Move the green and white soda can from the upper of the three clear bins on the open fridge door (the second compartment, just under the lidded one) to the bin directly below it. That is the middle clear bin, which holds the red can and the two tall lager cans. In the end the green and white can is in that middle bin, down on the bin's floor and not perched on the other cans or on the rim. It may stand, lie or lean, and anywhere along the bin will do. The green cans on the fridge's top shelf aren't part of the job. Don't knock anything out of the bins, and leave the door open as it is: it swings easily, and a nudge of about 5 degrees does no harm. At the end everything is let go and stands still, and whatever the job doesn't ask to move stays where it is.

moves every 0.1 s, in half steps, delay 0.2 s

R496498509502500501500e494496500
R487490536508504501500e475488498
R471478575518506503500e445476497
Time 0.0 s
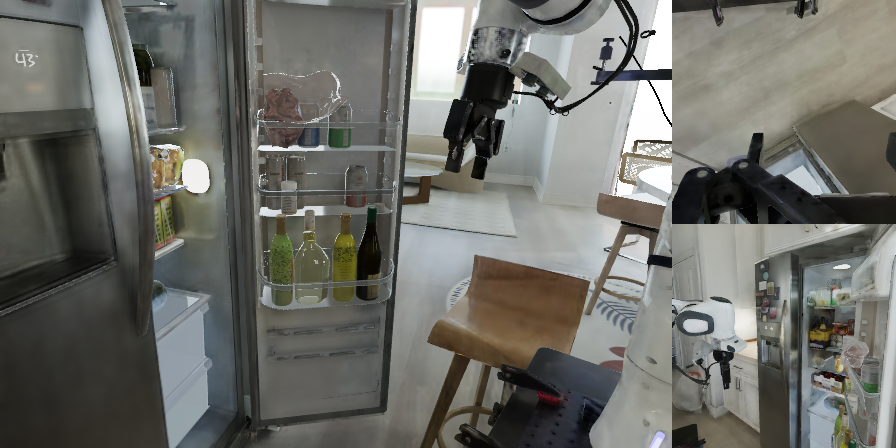C518 R551537420483597483434476429087e644461343

R453466623531510504500e407462500
R437456669540510503500e369450513
R420454703544508503500e342444536
R408458732545506506500e325444568
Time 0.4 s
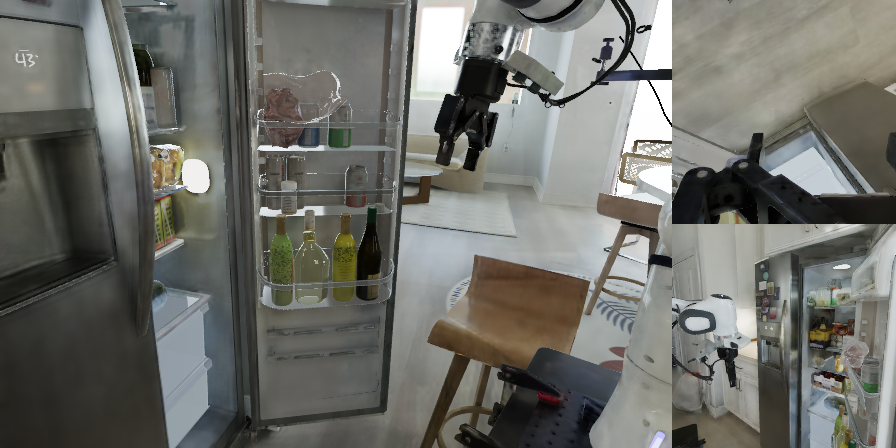C518 R548534430480598494431482430087e638459343

R397466754544502508500e323452604
R421482690530498506500e370466593
R420488698528496510500e384478617
R417484715531496515500e400490636
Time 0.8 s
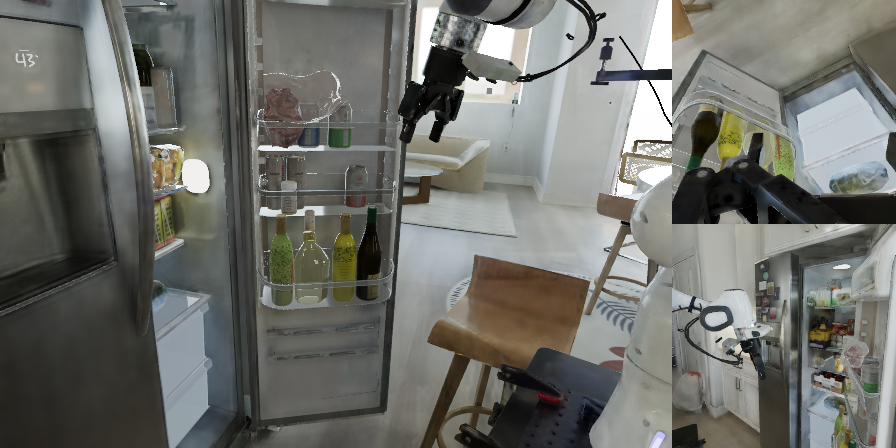C518 R537527460478596519428497430087e618452348

R416476744538498524500e411502656
R426472757537498531500e433512678
R444468756535500536500e463524684
R470458745533504540500e489532677
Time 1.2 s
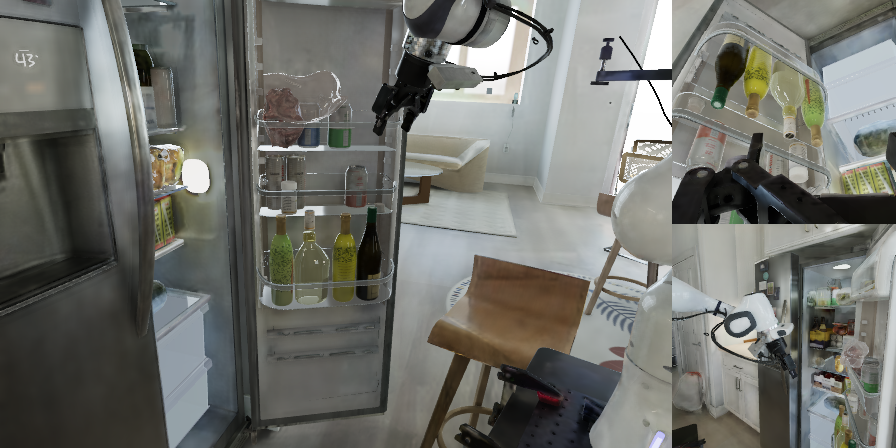C518 R527526489472589536428505431087e603450364

R493448725533508540500e508538657
R511440697531510539500e525538634
R521432664529510536500e536536610
R520440623521508528500e534528581
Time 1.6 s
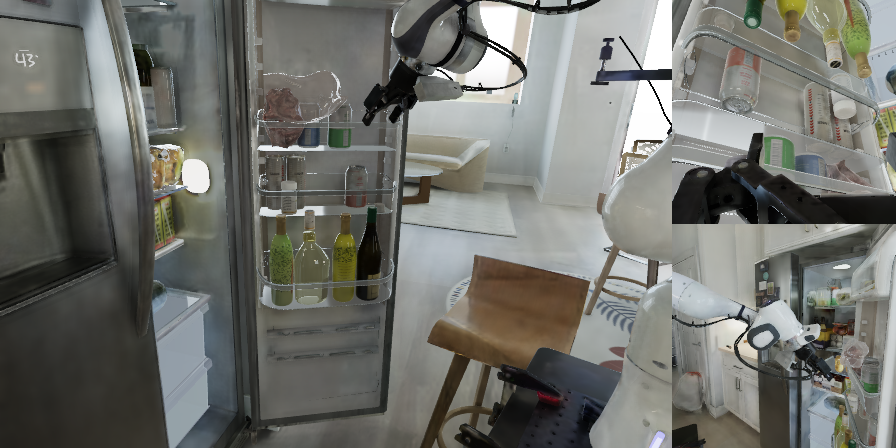C518 R524522521460577550425504434087e600453386

R506456574514504519500e522520550
R492470536508500512500
R485478515506498507500
R488482508505496504500
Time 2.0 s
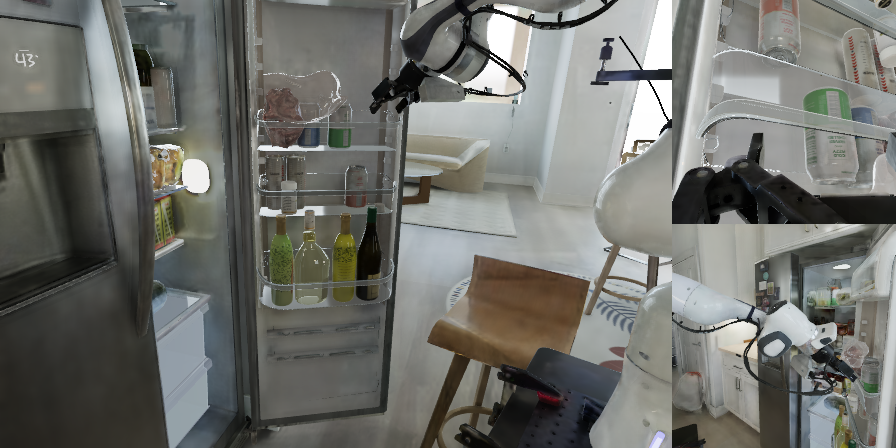C518 R528517538454567558421500438087e604457397

R494484508506498502500
R496486509
R499490508
R500494506
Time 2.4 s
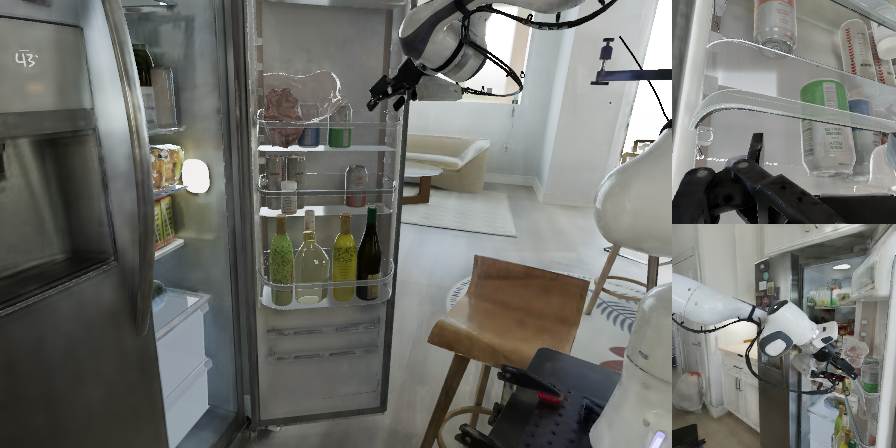C518 R527515539453566559422500437087e604457398

R498498504
hold
hold
hold
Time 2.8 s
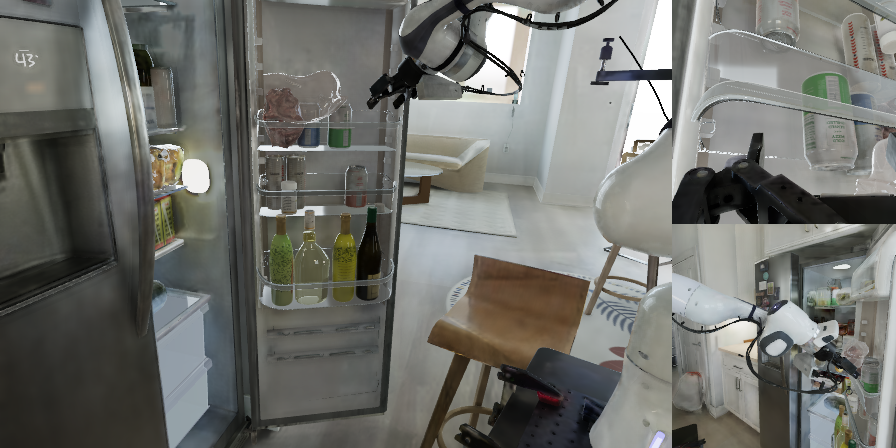C518 R527514540452564560422500437087e604458399

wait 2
Re480498492
Re463496485
Re451496477
R499492493e449494472
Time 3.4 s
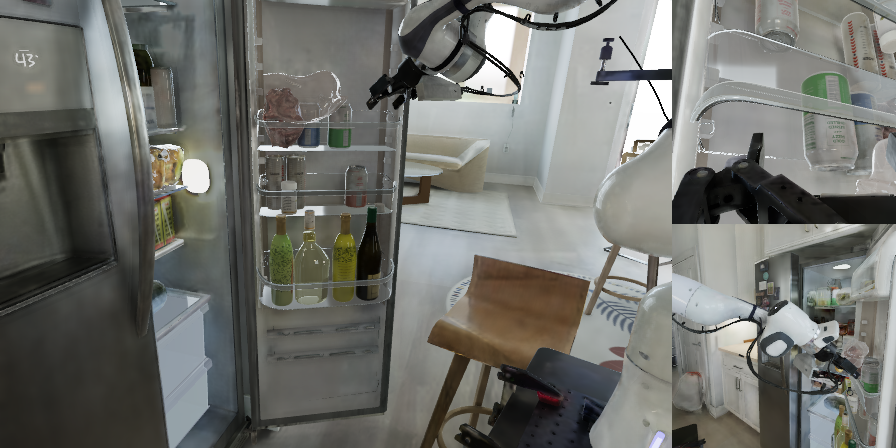C518 R527515540452564560422500437087e603458399

R498486488e452494469
R503488488e456496471
R505494493e456498475
R503500497e450502479
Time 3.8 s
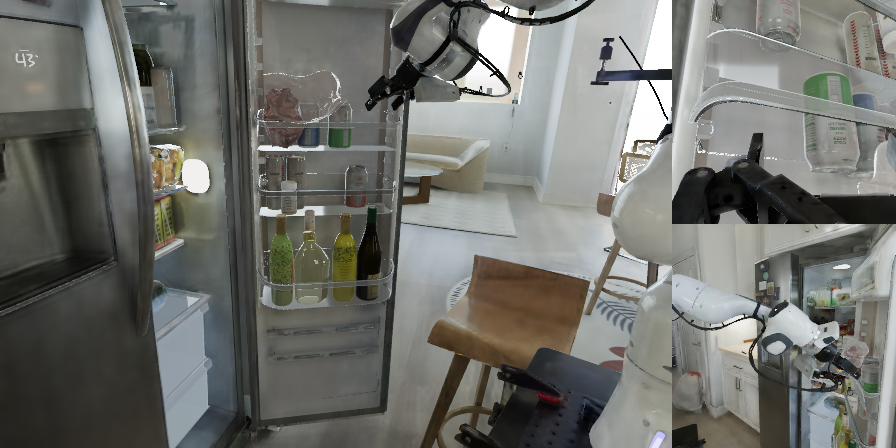C518 R526515540452564560422501438087e596457396

Re440508482
R494502504e428512481
R492500508e412518477
R491496511e398526475
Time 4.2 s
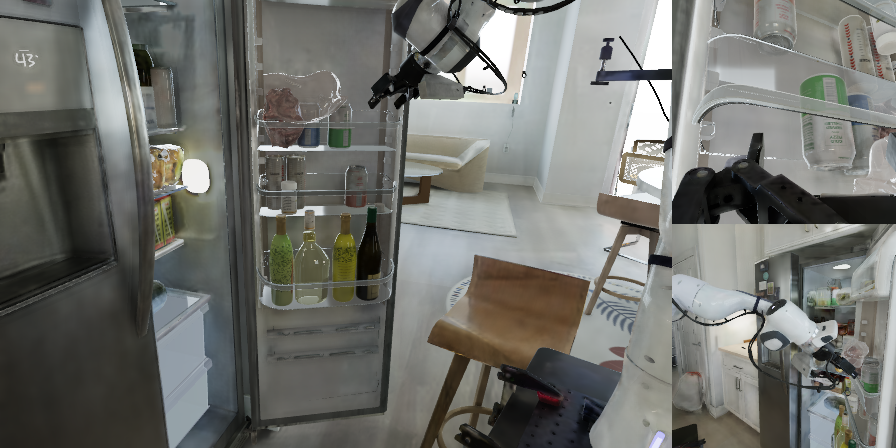C518 R527514538451565558422499437087e590457392

R495490513e392532473
R498488510e393538471
R503490508e397542472
R507494503e403546473
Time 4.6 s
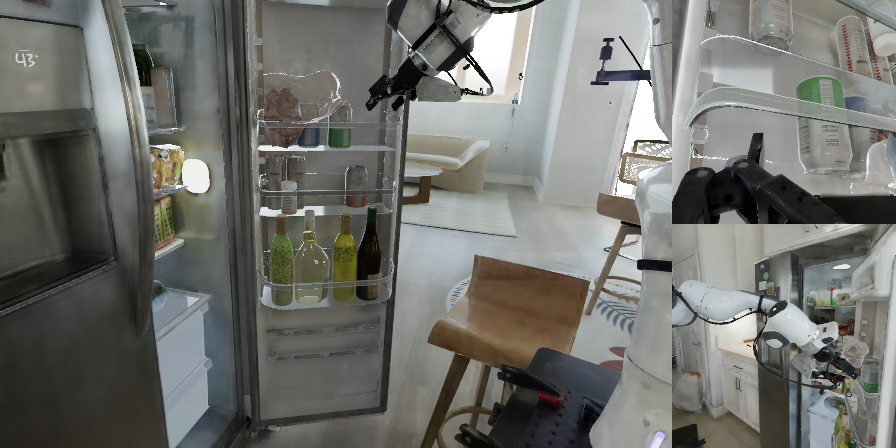C518 R526515539451565558423499436087e578460388

R508496501e410550478
R507498499e415554480
R505500498e428550485
R503502497
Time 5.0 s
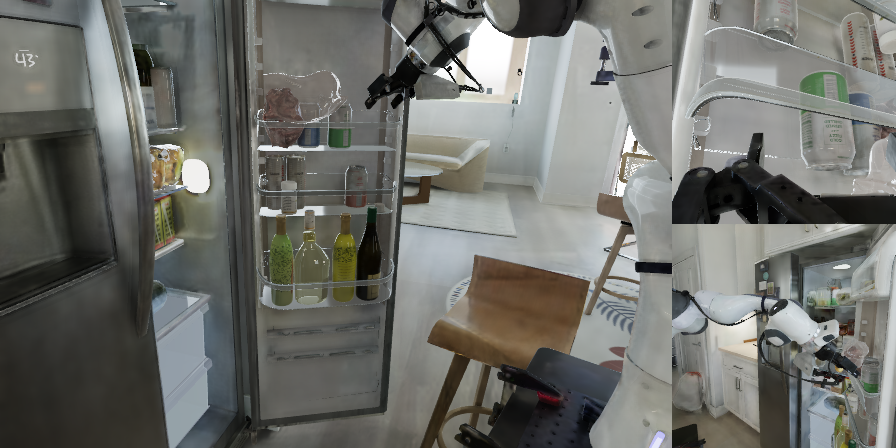C518 R526514540452565560422501437087e564466385

R503502497
R502500496
R500496494498498506500
R500494494498498506500
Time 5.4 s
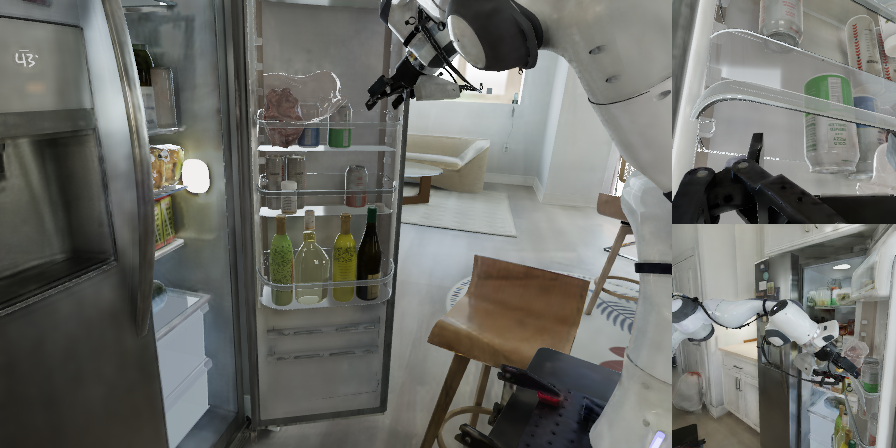C518 R526515540454565560422503438087e555472383

R500496496498498506500
R498498495
R498500495
R498500495
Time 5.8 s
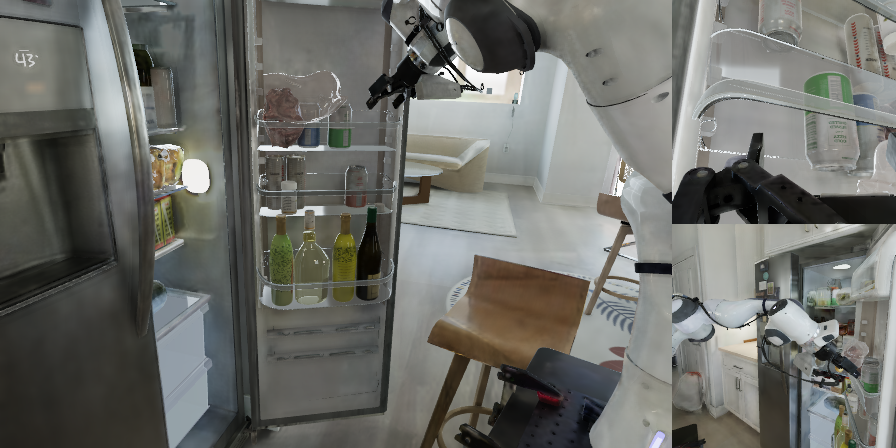C518 R527514540453565560422501438087e555473383

R498500495
R497502497
R499504497
R499506497
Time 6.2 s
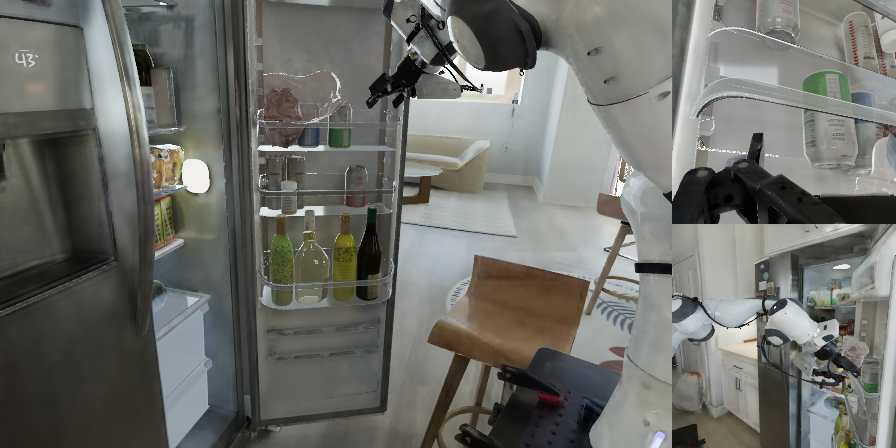C518 R526514540452564560422500437087e555472383

R501504498
hold
hold
hold
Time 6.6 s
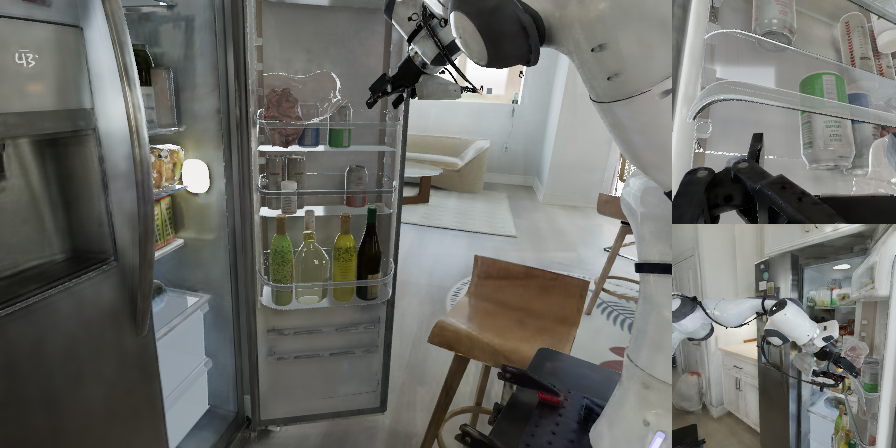C518 R526514539451564559423499437087e556472383

hold
Re500500500
R501494498e505494498
R502486494e512488496
R502478490499500497500e523478492
R504468484497500497500e534470490
R507458479494500498500e546462489
R510448476494502500500e557456487
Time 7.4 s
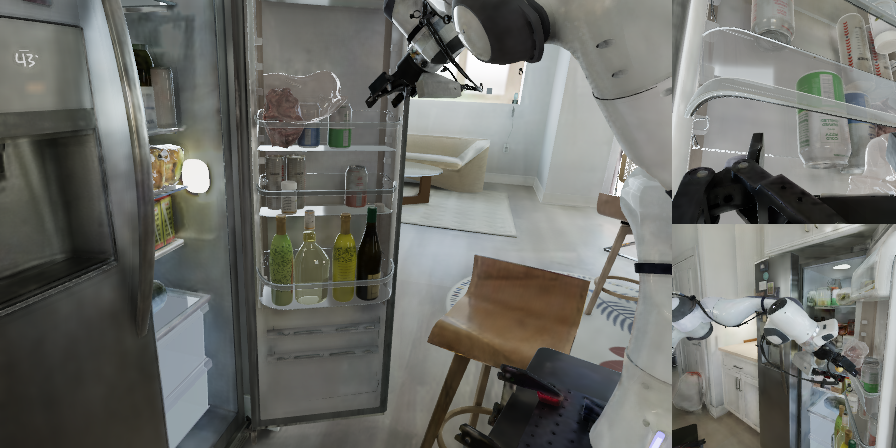C518 R526513538451565558423501436087e558470383

R513442475493502501500e566452486
R515436474493502501500e577450486
R519436475491502501500e586448490
R523434477493502501500e596450494
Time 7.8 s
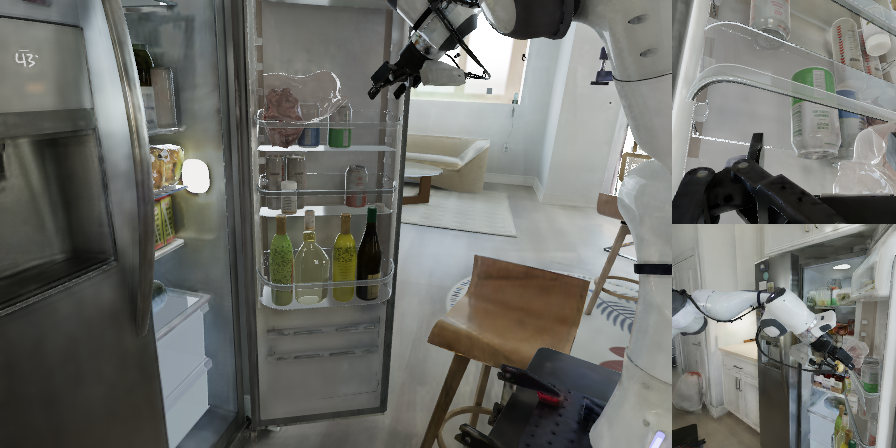C518 R527507535452568556425501434087e565465381

R526434480493502501500e605452498
R528436484495502502500e611456503
R531440487494502504500e619462510
R531444493496502505500e623470516
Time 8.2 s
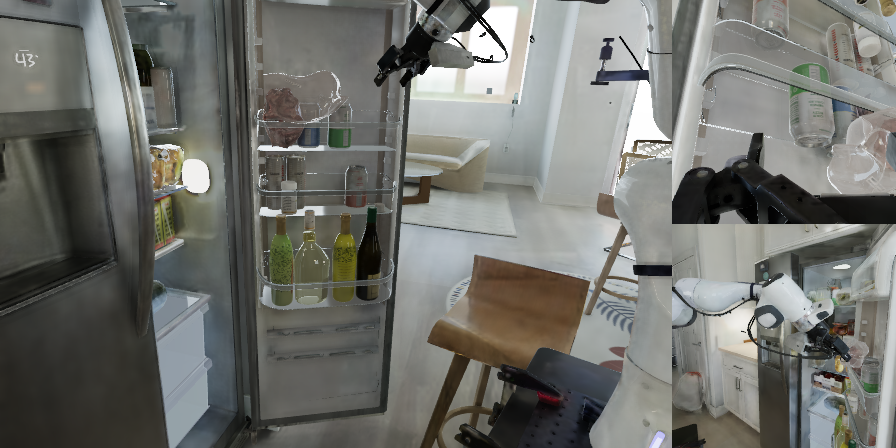C518 R530500532454571554425502434087e577458380

R533452499496500505500e628478525
R530462506e629486534
R530470512500500506500e629496543
R525478519501500507500e628506551
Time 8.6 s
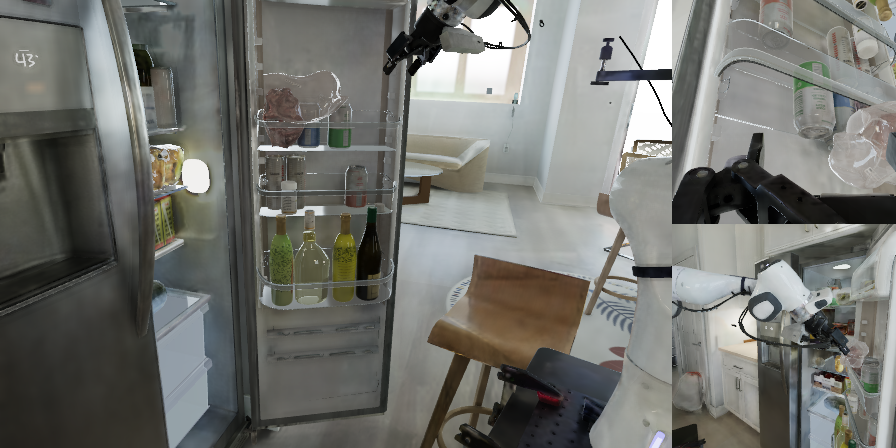C518 R535494530455573552426502432087e593454382

R519490523501500509500e625518558
R515502528501500509500e618528566
R508514534502500510500e609538571
R502522538502500512500e600546576
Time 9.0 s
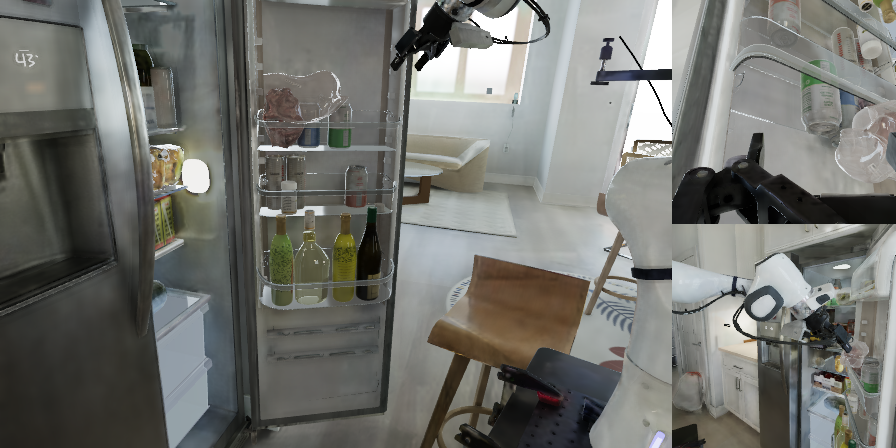C518 R539492532454572551428504430087e611454389

R495528539504500512500e591554579
R490534539504500512500e580560579
R484538539504500512500e569564579
R480540537504500512500e559566577
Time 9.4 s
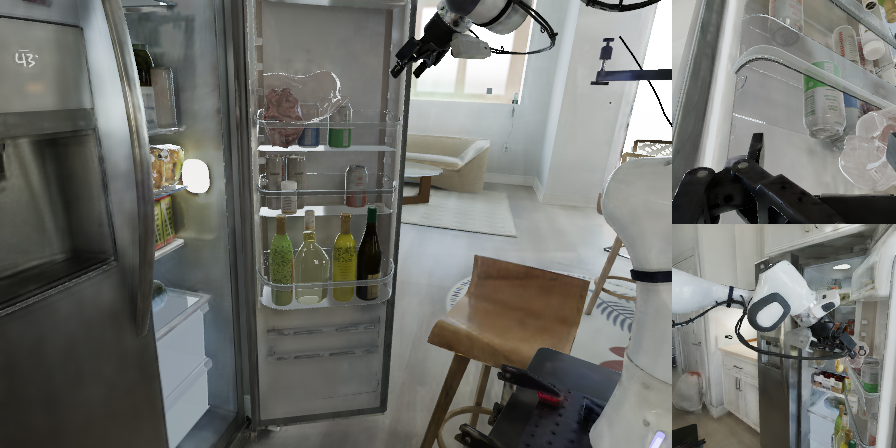C518 R538496535450570551431504428087e626460399

R478542536504502512500e548568572
R477540536504502512500e539566568
R477540534504504510500e530564562
R478538532502504510500e523558555
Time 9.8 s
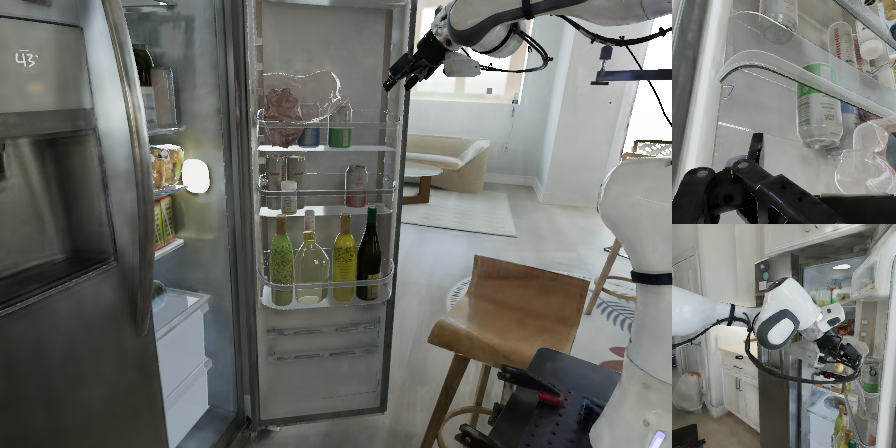C518 R533504538445567550434502425087e635469409

R483532530502506510500e515552547
R488526530503506508500e510544539
R495520528504508506500e505534530
R501512529502508505500e500524520
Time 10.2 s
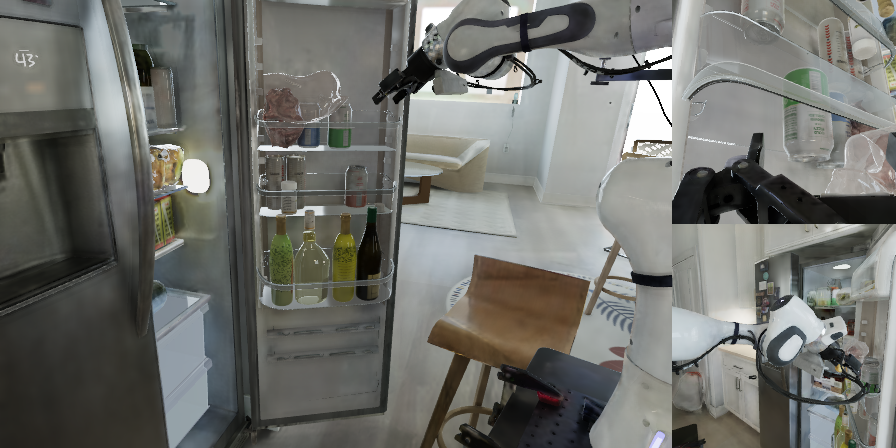C518 R527512539440564549437501422087e639479418

R510506528501510503500e497512512
R518498529502512501500e494500504
R523492529503514499500
R526488530501514498500
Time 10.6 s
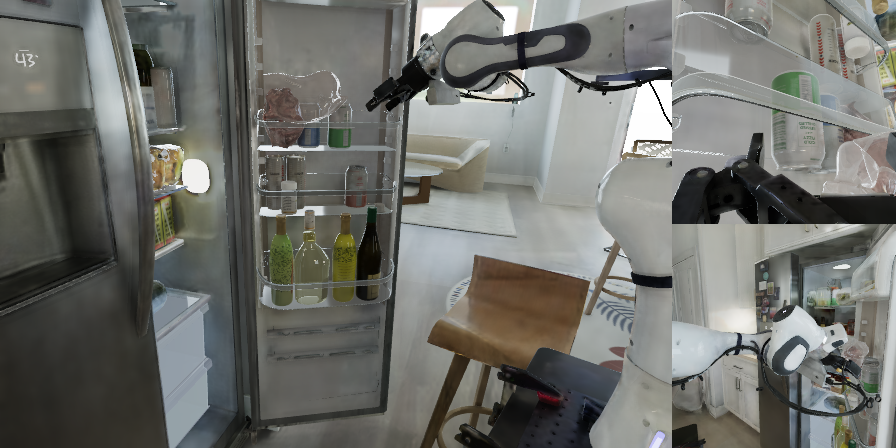C518 R523516538437562547439499421087e641484422

R527488529501514498500
R527488529502514496500
R527488529502512496500
R525488528502512496500
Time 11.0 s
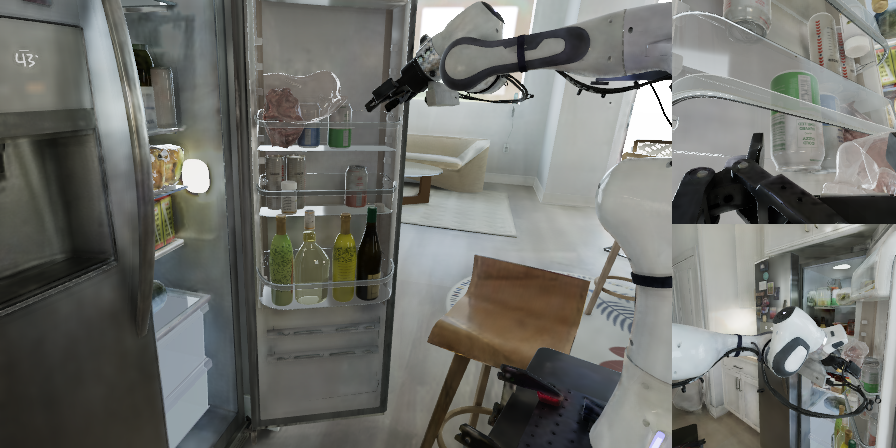C518 R523516539437561548439498421087e641485422

R521492522502510496500
R512494514502506496500
R505496504
hold
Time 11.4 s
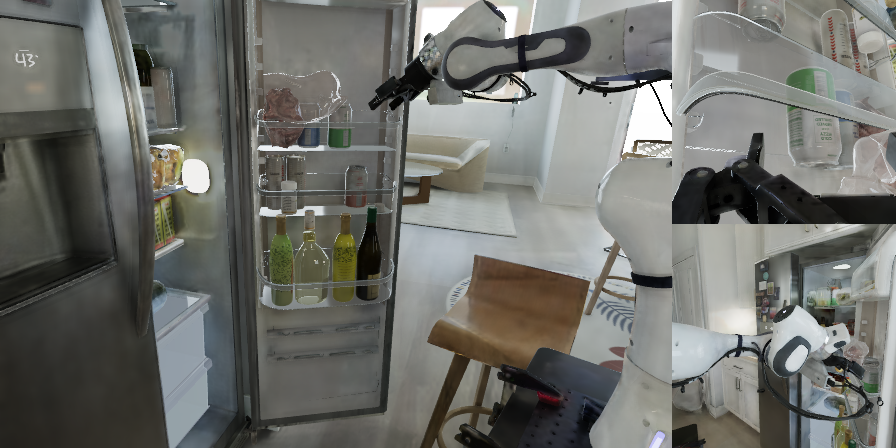C518 R526515542439561550435498424087e641485422

hold
hold
R500504500
R500504500
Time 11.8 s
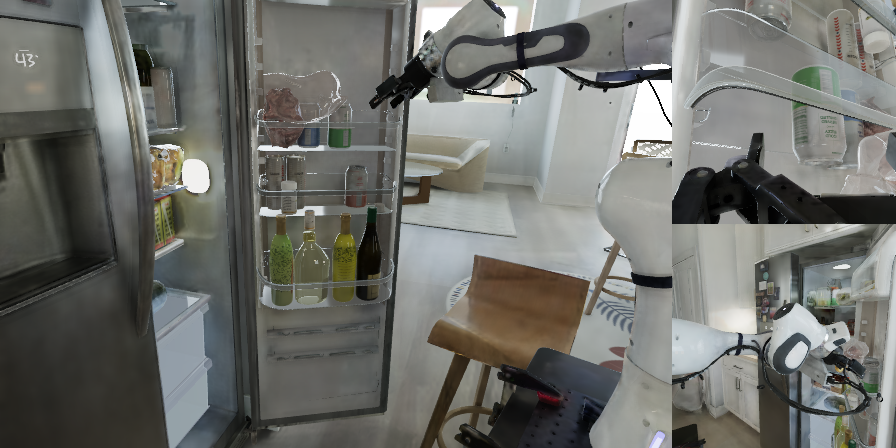C518 R526514542441562552434500424087e640483422

hold
hold
hold
R497500497
